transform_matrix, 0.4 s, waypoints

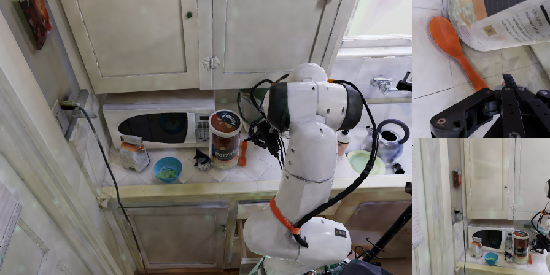R 434 -386 77, 64 25 -72, 76 -11 64, 0. Camera -80 400 1077, 48 -49 -73, -71 -70 0
matrix: -0.082 0.761 0.644 0.434 0.963 -0.105 0.247 -0.386 0.256 0.641 -0.724 0.077; gripper: 0.000

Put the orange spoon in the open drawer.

matrix: -0.084 0.771 0.631 0.438 0.954 -0.120 0.274 -0.380 0.287 0.625 -0.726 0.067
